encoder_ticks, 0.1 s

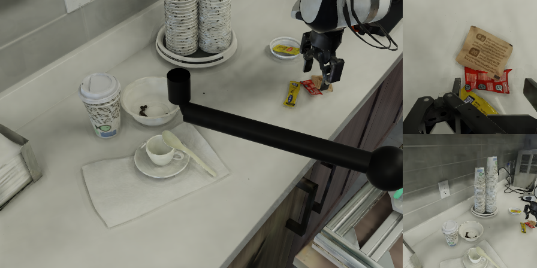R joints 18 3 -34 -163 11 166 -94, 343 -111 32, 1 0 -100, -93 37 -1, 78. Camera -101 744 764, 50 -50 -71, -70 -71 0
2255,2083,1660,196,2171,3931,983,78

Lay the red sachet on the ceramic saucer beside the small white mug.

2249,2125,1692,211,2253,3946,924,79
